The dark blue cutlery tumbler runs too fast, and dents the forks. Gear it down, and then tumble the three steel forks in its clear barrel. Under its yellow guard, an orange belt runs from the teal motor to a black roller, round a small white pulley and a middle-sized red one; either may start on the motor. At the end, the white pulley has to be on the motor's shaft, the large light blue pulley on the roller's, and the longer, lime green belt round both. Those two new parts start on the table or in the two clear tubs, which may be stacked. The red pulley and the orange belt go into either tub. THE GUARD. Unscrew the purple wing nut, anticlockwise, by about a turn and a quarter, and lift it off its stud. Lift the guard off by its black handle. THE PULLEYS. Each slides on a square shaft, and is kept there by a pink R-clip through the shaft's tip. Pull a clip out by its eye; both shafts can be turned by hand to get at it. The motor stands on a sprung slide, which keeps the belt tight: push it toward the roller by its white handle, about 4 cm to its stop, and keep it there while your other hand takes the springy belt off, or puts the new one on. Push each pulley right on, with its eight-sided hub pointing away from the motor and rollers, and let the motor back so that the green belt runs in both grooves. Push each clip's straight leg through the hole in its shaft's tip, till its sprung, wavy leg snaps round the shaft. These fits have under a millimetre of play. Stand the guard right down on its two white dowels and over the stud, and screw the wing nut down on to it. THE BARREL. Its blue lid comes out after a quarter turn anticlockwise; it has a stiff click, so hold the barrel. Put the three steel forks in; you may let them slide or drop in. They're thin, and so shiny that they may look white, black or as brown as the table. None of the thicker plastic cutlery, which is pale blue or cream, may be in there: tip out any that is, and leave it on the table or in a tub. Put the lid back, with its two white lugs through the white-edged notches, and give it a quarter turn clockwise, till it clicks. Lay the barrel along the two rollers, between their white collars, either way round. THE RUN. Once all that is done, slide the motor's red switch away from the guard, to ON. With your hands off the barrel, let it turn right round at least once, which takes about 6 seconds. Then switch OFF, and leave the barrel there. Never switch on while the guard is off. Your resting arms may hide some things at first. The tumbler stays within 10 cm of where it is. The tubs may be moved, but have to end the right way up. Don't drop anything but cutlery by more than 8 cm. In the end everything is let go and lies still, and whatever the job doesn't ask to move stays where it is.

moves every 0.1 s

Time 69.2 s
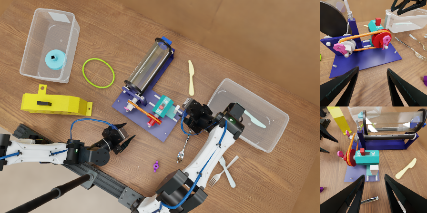C581 R521707279439567543559502581044 L470719262570549552560499420059

L497503503501495499500
L497502503502495500500
L497502503502495500500
L497502503502495500500
L498501503501496500500
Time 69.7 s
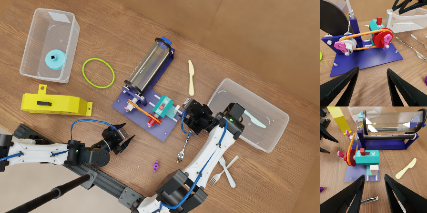C581 R521707279439567543559502581044 L469720262569548554562500421059

L499499503
hold
hold
hold
hold
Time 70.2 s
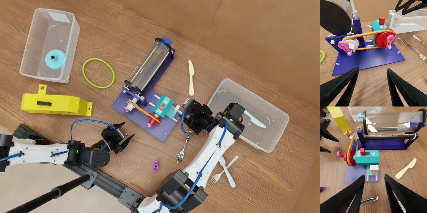C581 R521707279439567543559502581044 L469720263568548556564500423059

L502499499
L502499499
L502499499
L502499499
L502498499
L502498499
L502498499
L502498499
L502498499
L501499500
L501499500
hold
R496505503 L501489504504505506495
R492509506 L502479509508509512495
R487513507 L505470511510513513495
R483516504497500503500 L508466514511514512495
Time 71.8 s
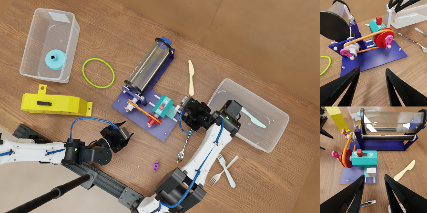C581 R519709282440567544558499581044 L469716265565554554556514418052

R483516503496500503500 L506476513512516515495
R484516503497500503500 L505485512513517517495
R488512501497501503500 L505487512513518517495
R492509497496501503500 L505487512513518517495
R496506496497501503500 L505486512513518517495
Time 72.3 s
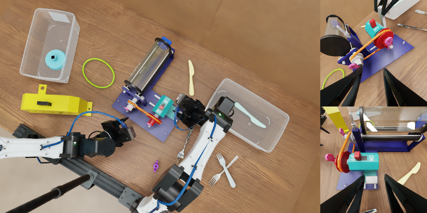C581 R515712284440567543558500582044 L470713269560562550533538414043

R496505496497501502500 L505485512513518517495
R496505496498501502500 L505486512513517517495
R497505496498501502500 L505488513513517517495
R497504497 L505491513513517518495
R498501498 L504494514512517519495
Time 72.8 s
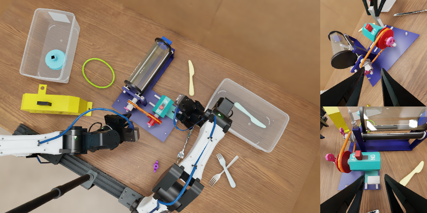C581 R515713283439567542559502581044 L471708273555568549505555417034

L503496514512517520495
L504495514512517519495
R500498500 L504495514513518519495
R500498500 L504495515513518519495
R500497500 L505501514509513514495
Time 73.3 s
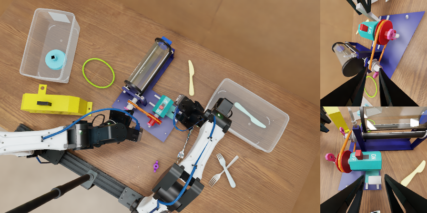C581 R514714283439567542559503581044 L472706277548573549474565428025

R500497501 L506505513506509509495
R500497501 L504509511503505506500
R500497501 L503507509502503504500
R500497500 L505504509
R501498500 L506504509
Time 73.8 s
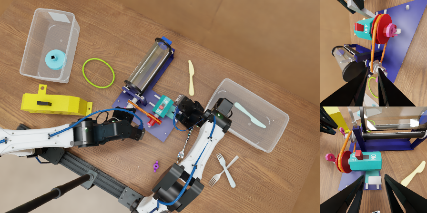C581 R514714283439567542559503581044 L474709280545574550466566433021

R500498500 L506505510
R501498501 L505507510
R501498500 L503505508
R501498500 L502502506
R500498500 L502500505
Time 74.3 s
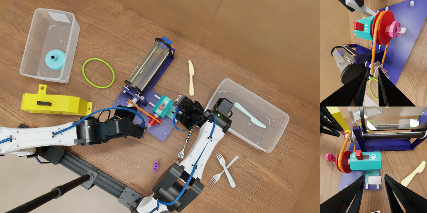C581 R514714283439567542559503581044 L475710281545574550465566434021

R500498500 L502500505
R501498500 L502500505
L501500505
L501501504
L501501502
hold
